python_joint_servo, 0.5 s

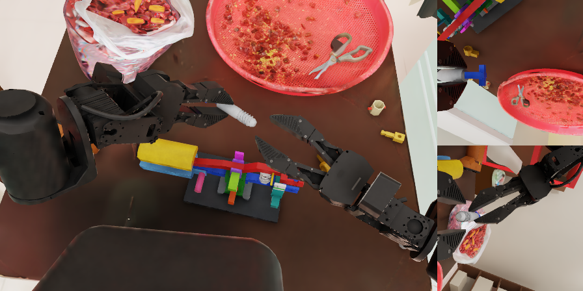R joints -67 -91 107 -133 -38 -28 -5, 381 -104 275, 57 82 -7, 80 -52 31, 38. L joints -101 54 -97 -145 -158 -45 22, 430 -18 269, 42 -65 -63, 58 -34 74, 20. Camera 73 -45 819, 45 4 -89, 9 -100 0
right.servo_j([-1.177, -1.583, 1.864, -2.318, -0.660, -0.492, -0.081])
right.gripper.move(0.038)
left.servo_j([-1.765, 0.948, -1.694, -2.523, -2.758, -0.780, 0.392])
left.gripper.move(0.020)

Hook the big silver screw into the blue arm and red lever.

right.servo_j([-1.189, -1.510, 1.852, -2.310, -0.674, -0.440, -0.121])
right.gripper.move(0.037)
left.servo_j([-1.765, 0.949, -1.694, -2.524, -2.759, -0.779, 0.392])
left.gripper.move(0.008)
